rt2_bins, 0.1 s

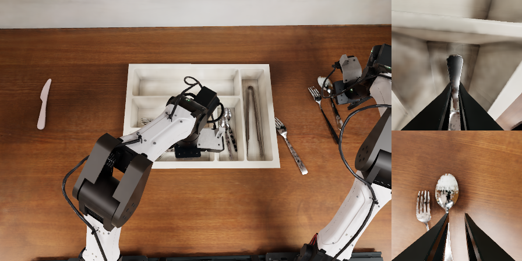R 486 -419 26, 37 4 -93, 18 -98 3, 29. L 312 49 25, -1 5 -100, -100 -5 1, 13. Camera 30 35 886, 37 -2 -93, -2 -100 1

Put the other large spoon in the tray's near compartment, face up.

0 128 128 128 128 128 128 174 128 128 128 128 128 128 255
